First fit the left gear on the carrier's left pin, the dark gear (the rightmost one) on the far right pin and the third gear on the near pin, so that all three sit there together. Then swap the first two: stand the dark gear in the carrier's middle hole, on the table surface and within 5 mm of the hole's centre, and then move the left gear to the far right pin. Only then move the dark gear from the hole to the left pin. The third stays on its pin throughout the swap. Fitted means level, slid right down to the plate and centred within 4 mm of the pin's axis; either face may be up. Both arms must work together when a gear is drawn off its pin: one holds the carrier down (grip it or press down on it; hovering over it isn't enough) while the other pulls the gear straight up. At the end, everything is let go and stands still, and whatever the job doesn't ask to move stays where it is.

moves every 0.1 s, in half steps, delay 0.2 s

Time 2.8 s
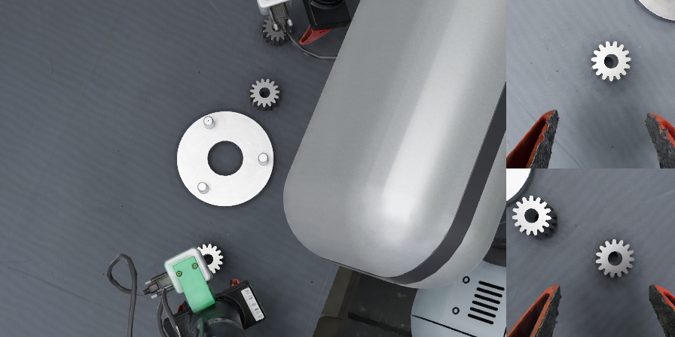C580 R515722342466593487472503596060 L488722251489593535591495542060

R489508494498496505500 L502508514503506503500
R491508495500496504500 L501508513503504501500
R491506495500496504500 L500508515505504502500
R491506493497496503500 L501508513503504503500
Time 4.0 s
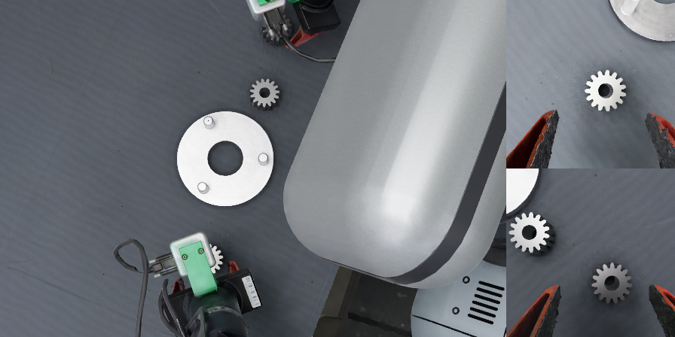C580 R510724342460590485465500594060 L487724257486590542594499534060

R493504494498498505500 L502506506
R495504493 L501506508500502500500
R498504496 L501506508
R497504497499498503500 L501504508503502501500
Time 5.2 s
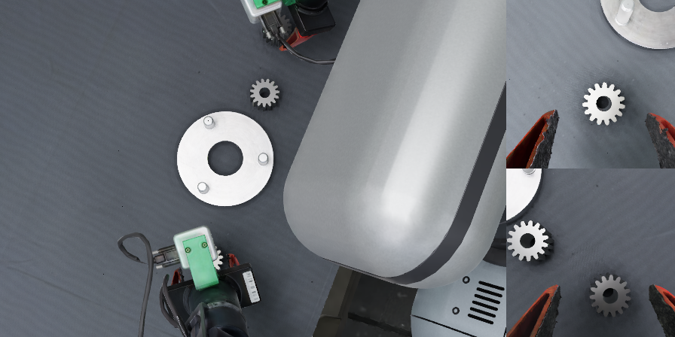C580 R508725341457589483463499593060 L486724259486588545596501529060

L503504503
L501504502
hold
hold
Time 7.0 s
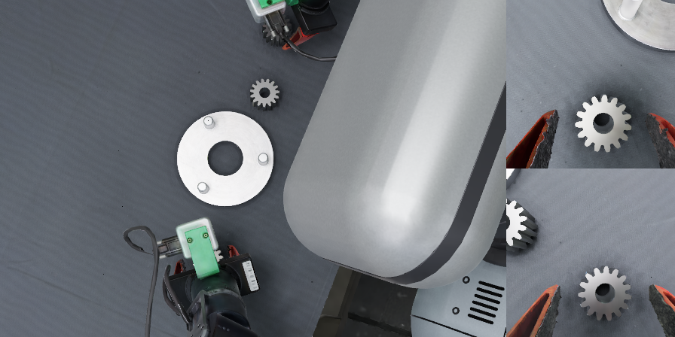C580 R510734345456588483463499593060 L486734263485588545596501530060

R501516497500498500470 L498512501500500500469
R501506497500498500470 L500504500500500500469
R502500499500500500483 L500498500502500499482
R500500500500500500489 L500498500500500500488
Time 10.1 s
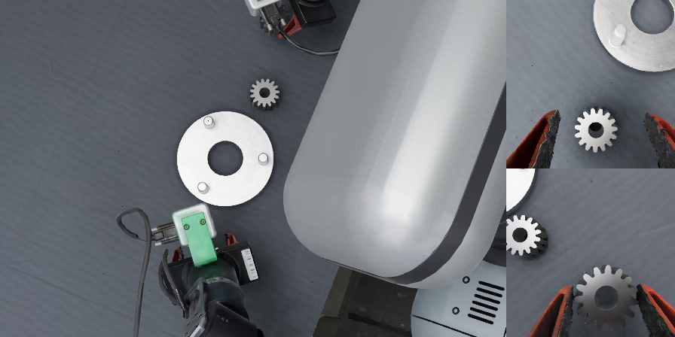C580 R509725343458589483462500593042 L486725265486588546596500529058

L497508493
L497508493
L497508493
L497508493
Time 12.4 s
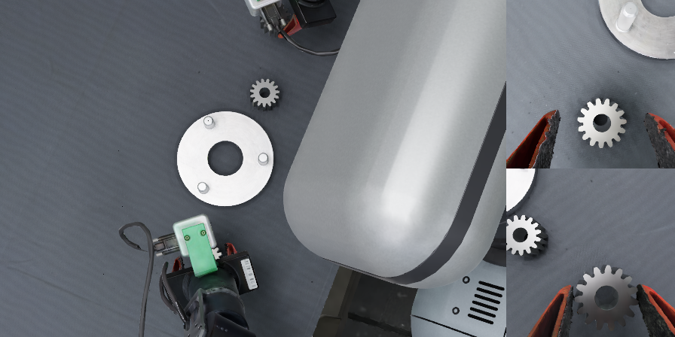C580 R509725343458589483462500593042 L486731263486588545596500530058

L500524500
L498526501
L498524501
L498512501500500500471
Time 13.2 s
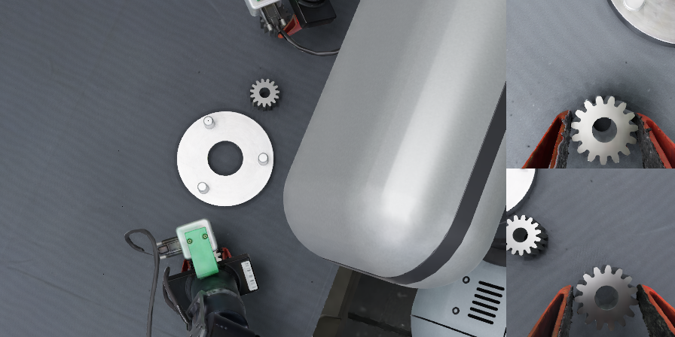C580 R509725343458589483462500593042 L486737263486588545595500530042

L499498503500500500488
L499484503
L501470502
L501448502
L500430506
L500440511
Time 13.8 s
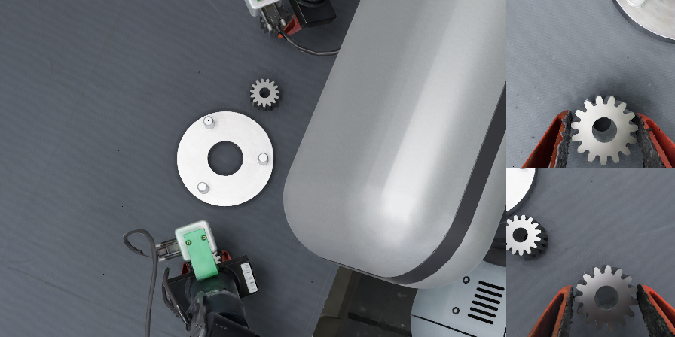C580 R509725343458589483462500593042 L486731262486589543595500531042

L501456513
L502472521
L502478530
L502486536
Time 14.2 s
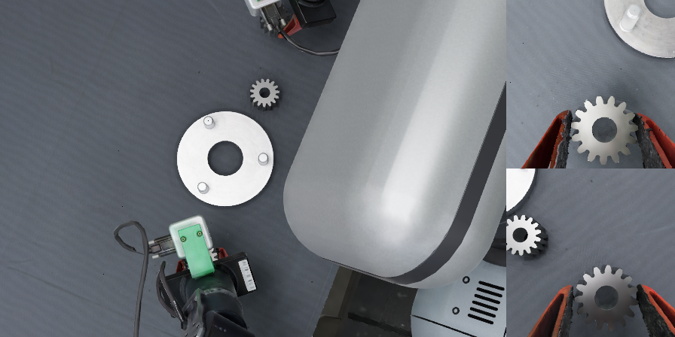C580 R509725343458589483462500593042 L485725263485589543595500531042

L500492537
L499494539
L498492538
L499492539
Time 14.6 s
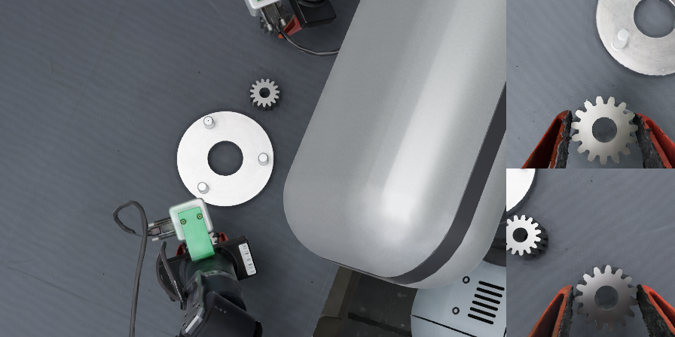C580 R509725343458589483462500593042 L485724269486589544595500531042

L500492537
L499494535
L499494524
L501494523
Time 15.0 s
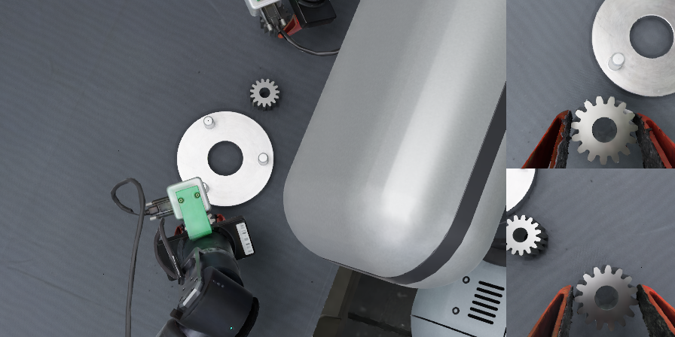C580 R509725343458589483462500593042 L484724274486589544595500531042

L501494523
L500492526
L499494524
L498494522
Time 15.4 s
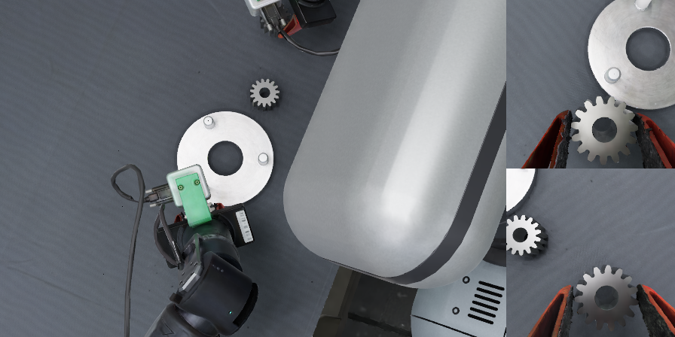C580 R509725343458589483462500593042 L484724277486589544595500531042

L500494522
L500494520
L501494519
L501494517
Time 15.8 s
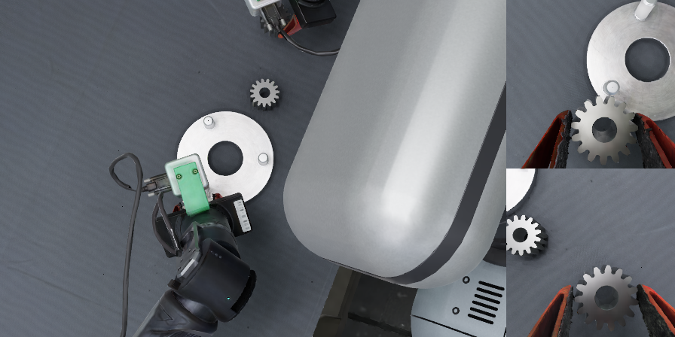C580 R509725343458589483462500593042 L484724280486589544595500531042

L501492517
L500492515
L499492513
L500496511
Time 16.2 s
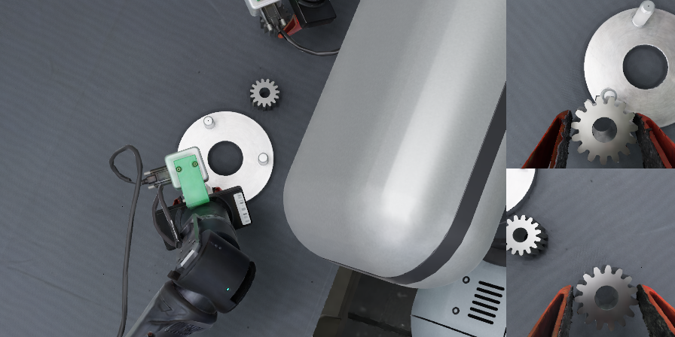C580 R509725343458589483462500593042 L484724282486589544595500531042

L501498508
L502498510
L504500509
L505500511
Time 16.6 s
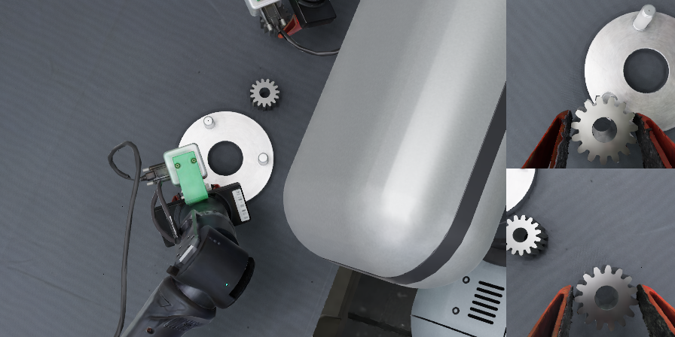C580 R509725343458589483462500593042 L483725283486589543595500531042

L504500509
L505498511
L503498512
L505498511
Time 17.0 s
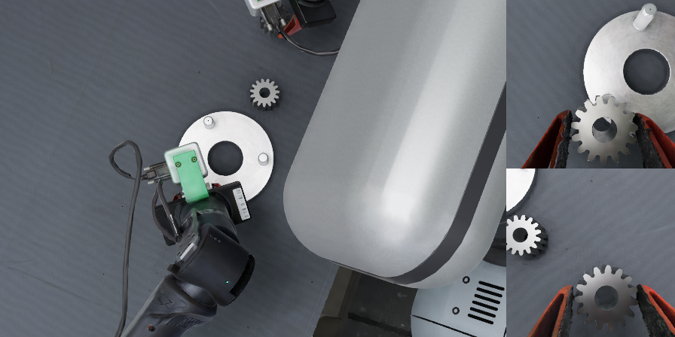C580 R509725343458589483462500593042 L484726283486589543595500531042

L505500511
L504500509
L505498511
L502498510
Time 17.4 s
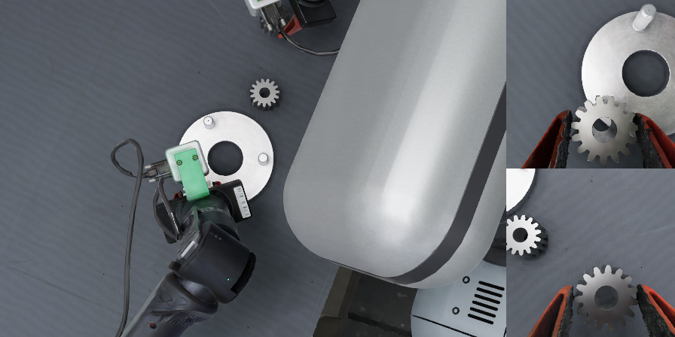C580 R509725343458589483462500593042 L484726284486589543595500531042

L504496509
L503496507
L503494507
L503494507
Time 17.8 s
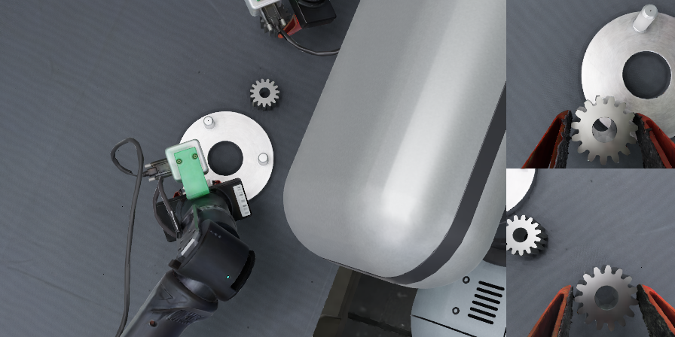C580 R509725343458589483462500593042 L484727285486589544595500531042

L503494507
L502496506
L502496504
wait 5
L501502502
L503504503
L504506505
L503510503
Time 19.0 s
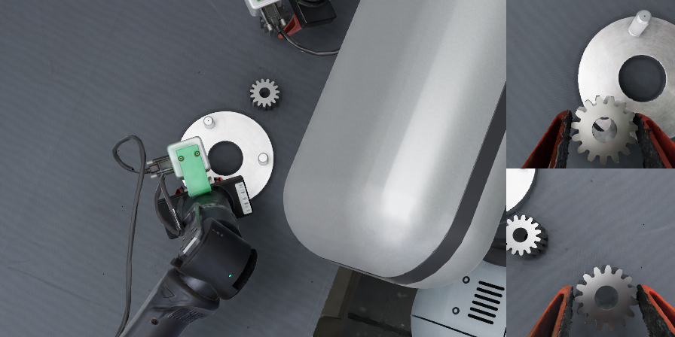C580 R509725343458589483462500593042 L484726286486588545595500530042

L503512501
L502512499
L502510499
L502508499
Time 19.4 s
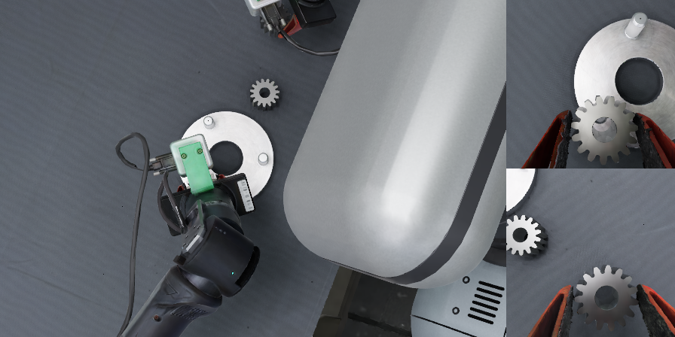C580 R509725343458589483462500593042 L485727287486588545595500530042

L502508499
L502510499
L501512497
L501510497
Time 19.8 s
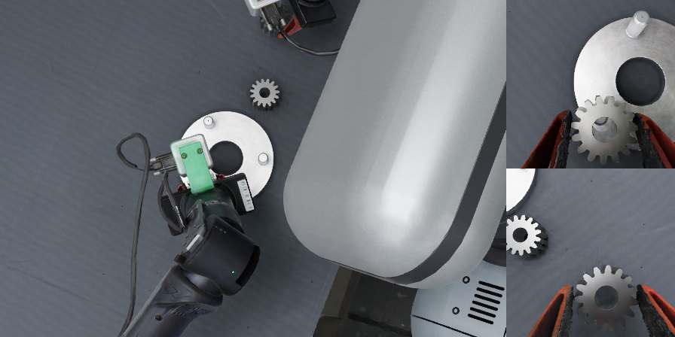C580 R509725343458589483462500593042 L485728287486588545595500530042

L501510497
L499510498
L499510498
L501510497
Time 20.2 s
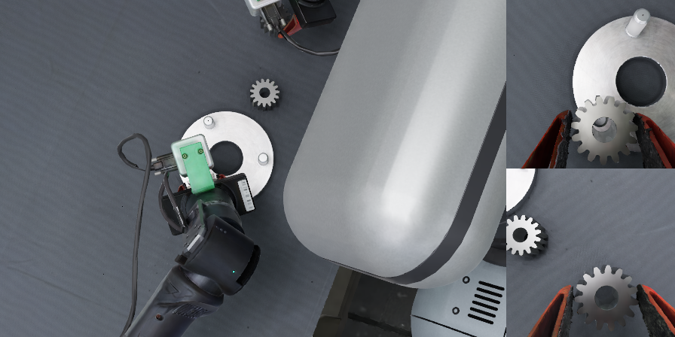C580 R509725343458589483462500593042 L485729287486588545595500530042

L501512497
L501510497
L500508496
L500506496
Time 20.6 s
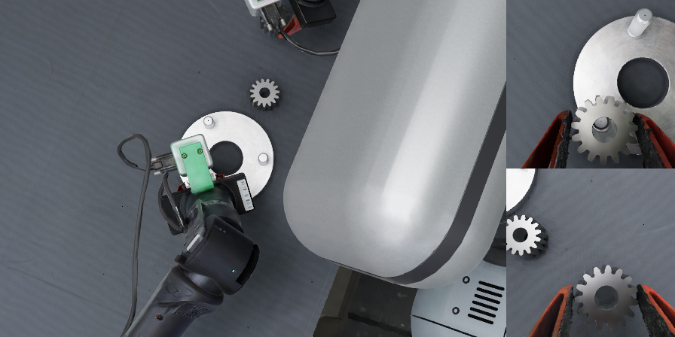C580 R509725343458589483462500593042 L484729287485588545595500530042

L500506496
L500506496
L502506495
L500506496
L498504496
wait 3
L500510500
L497516503
L499520503
L497520503
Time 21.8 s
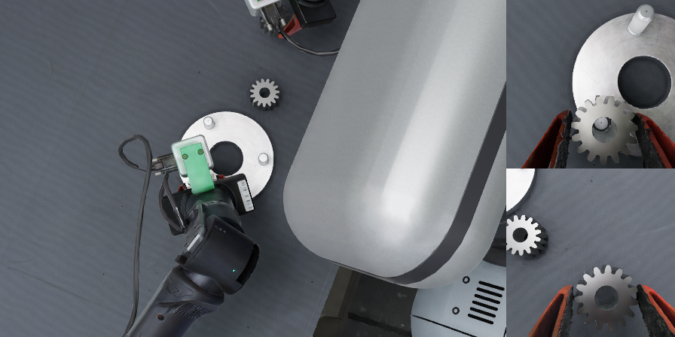C580 R509725343458589483462500593042 L485732287486588545595500530042

L497514503
L497508503
L498502501500500500514
L499500503503500501510
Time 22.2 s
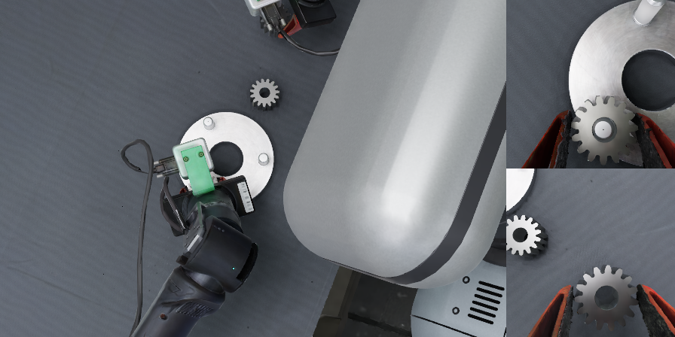C580 R509725343458589483462500593042 L485735287486589544595500530042

L498500501501500502507
hold
hold
hold
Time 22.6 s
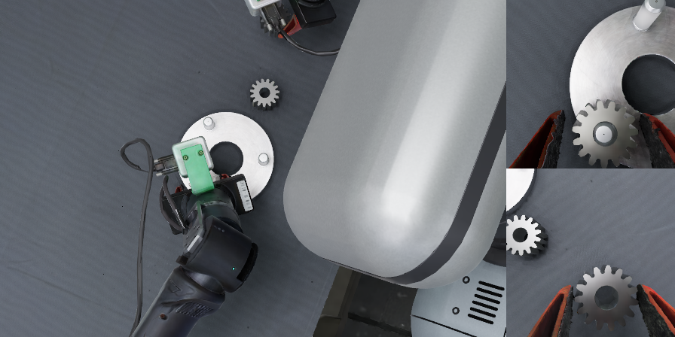C580 R509725343458589483462500593042 L484735288486588545595500530051

R499494498 L500488500
R498488496 L500476500
R491488489 L501470502
R486488478 L499468503
R482492468 L503476501502502499500
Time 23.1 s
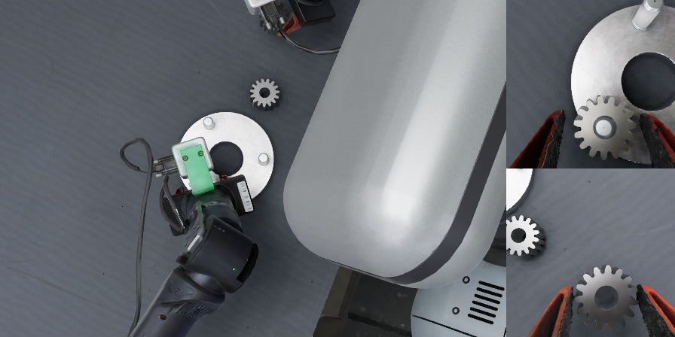C580 R508724344458589484463499593042 L484732287485588545595501530051

R482494462 L503484501502504499500
R482496462 L499490498502504499500
R480496463 L499488498502506499500
R480496463 L497488497
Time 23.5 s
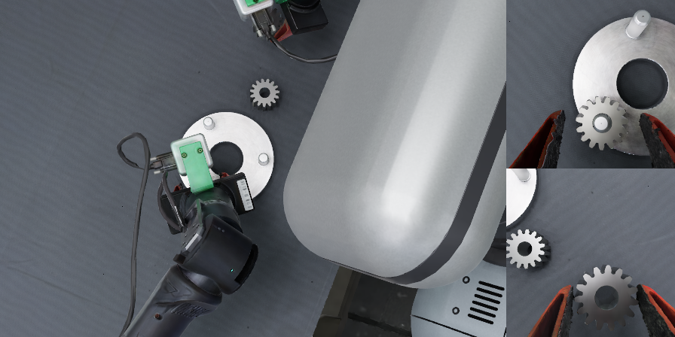C580 R505723340458590485464499593042 L485728288487588546596500528051

R478496464 L497488497500504500500
R485496474 L498494496
R483498475 L498496494503504501500
R481498475 L498496494503506501500
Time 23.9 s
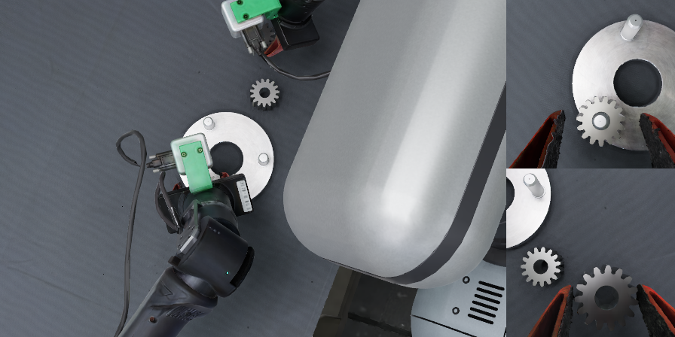C580 R502723334458589483463500593042 L485727287488588546597500525051

R478498468 L497496493502506499500
R479498465499498503490 L497496493502506499500
R479498465 L497494493503506501500
R479498465 L497494493503506501500
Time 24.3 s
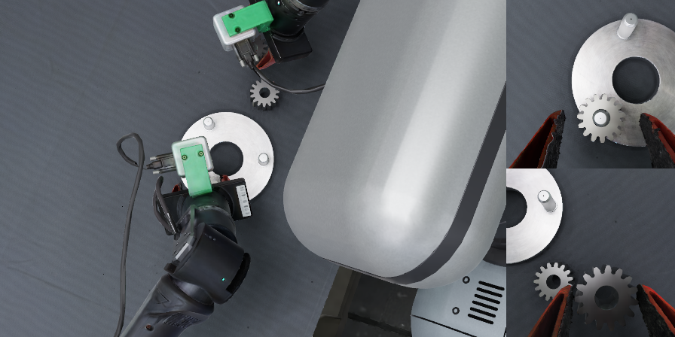C580 R499722329458589483463500593042 L485726286490587549598499520051

R481498469 L498494494
R481498469 L497496493500506500500
R481498469 L496496491502510499500
R480498467 L495496489503510501500
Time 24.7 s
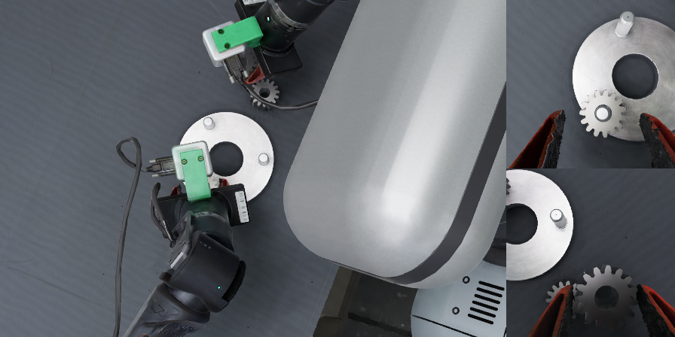C580 R497723325458589483462500593042 L485726285492586550599499516051

R479498465 L492496486503508501500
R480498467 L497496488504510498500
R482498468501498502490 L495496487502508499500
R483498470 L493498488500506500500
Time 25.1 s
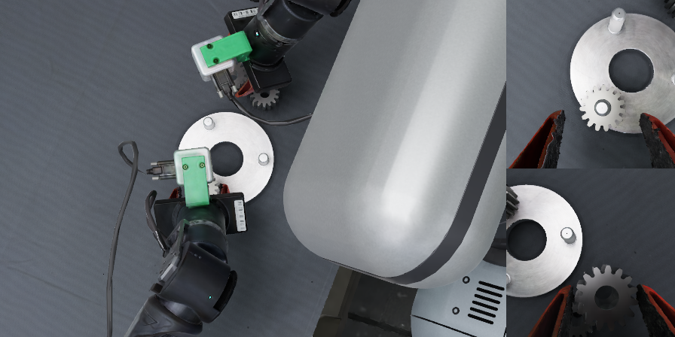C580 R493723320457589483463500593042 L485725284497585552600499508051

R488498477 L495498493
R489498479 L497496493503506501500
R488498481 L496496491504510500500
R487500479 L495498487502508499500
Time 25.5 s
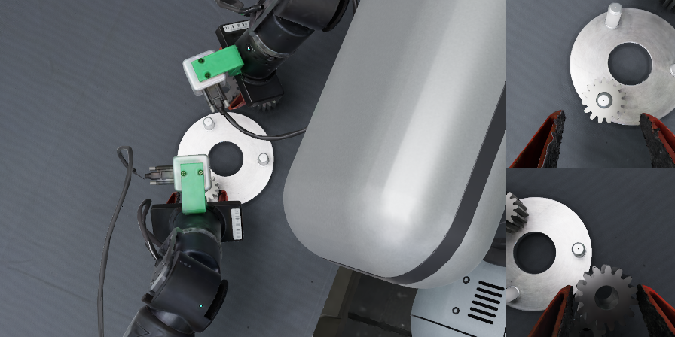C580 R491723317457589483462499593042 L485725282499584554600499502051

R488500481 L493498488502508499500
R490500482 L496496491503508501500
R491498484 L494498490501506502500
R491498484 L494498492500504500500
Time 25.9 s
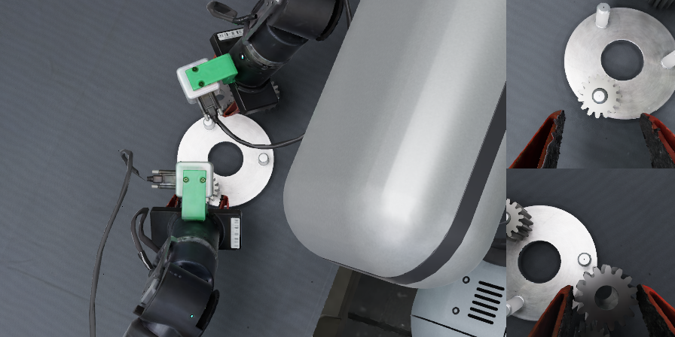C580 R489723315457589483462499593042 L485724281503583555600499496051

R491498484 L495498493502504499500
R492500486 L495498493503504501500
R493500488 L494500492500502500500
R494502492 L496500491500504500500
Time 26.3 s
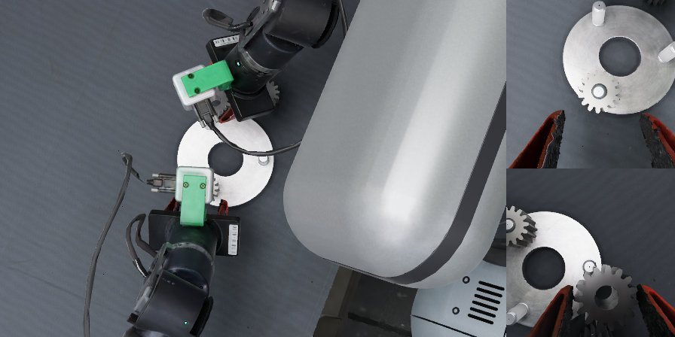C580 R488723312457589483462499592042 L484724280505583556600500492051

R497502493 L495498493502506499500
R497502493 L492498492502506499500
R499504492 L492498492
R499506492 L492500492500504500500
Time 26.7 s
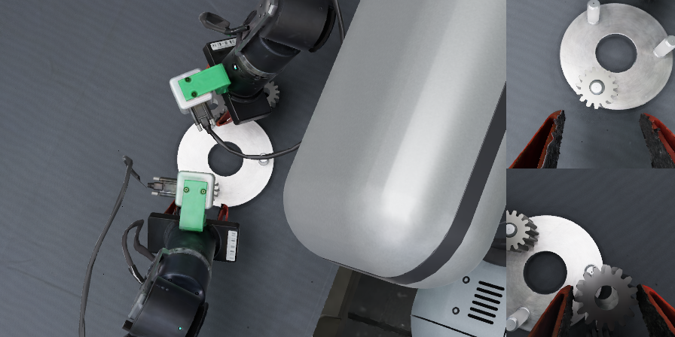C580 R487723312457589483462499592042 L485724279508582557599499487051

R500506494 L495498493503506501500
R500506494 L492498492
R500504494 L494500492500504500500
R501506491 L497500493
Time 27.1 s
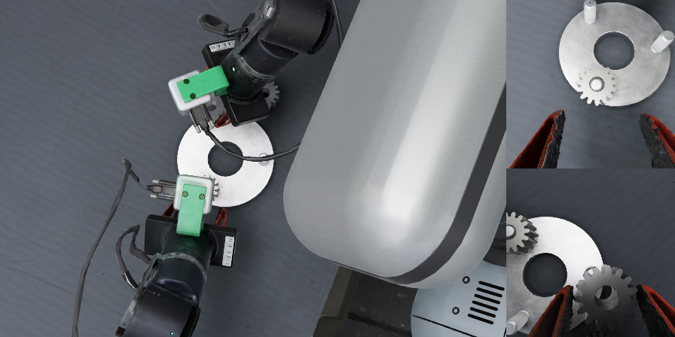C580 R487724312457589483462499593042 L484723278509582557599500485051

R501506491 L493498494502504499500
R501506491 L493498494
R501506491 L492498492501504502500
R499504492 L495498493
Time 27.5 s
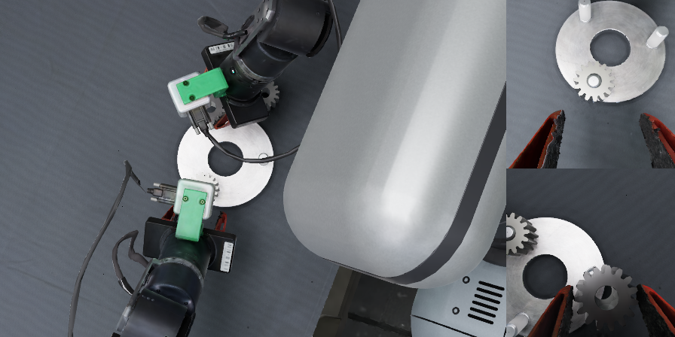C580 R487725311457589483462499593042 L484723277512581558598500480051

R500504494 L494498496500502500500
R500502496 L495498498
R502502495 L493500499
R502502495 L495500498
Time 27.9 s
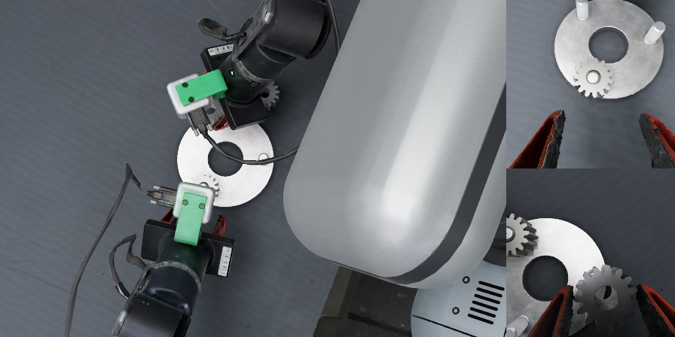C580 R486725311457589483463499593042 L484723276513581557597500478051

R502502495 L495500498
R500502496
hold
hold
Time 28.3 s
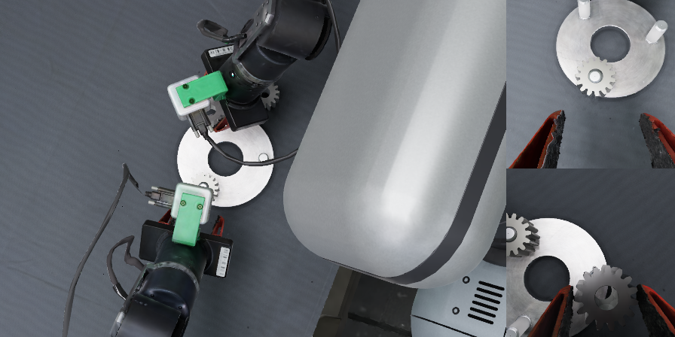C580 R487725310457589483462499593042 L484723276513581557598500478051

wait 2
R499504498
R497506497
R497508497
R498508496
